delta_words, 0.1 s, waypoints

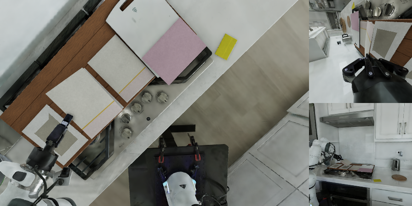R -259 574 -141, 42 44 79, -33 89 -31, 2. Camera 759, 4 99 -16, 100 -4 0

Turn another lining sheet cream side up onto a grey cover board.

R left 4 down 33 near 3 ccw 1 close 2
